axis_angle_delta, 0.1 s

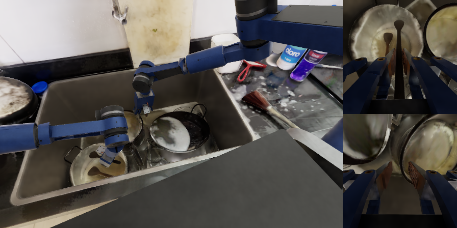R 544 -66 -180, 13 17 -98, -4 98 17, 32. L 358 140 -159, 32 31 -90, 69 -72 0, 12. Base. Head -21 55. Camera 17 -23 532, 54 -21 -81, -38 -92 -1

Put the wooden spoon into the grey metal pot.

right position: 0.0 0.0 0.0; rotation: 0.96 0.08 -0.26 0.1; gripper: 3.3
left position: 0.0 0.0 -1.1; gripper: 0.0
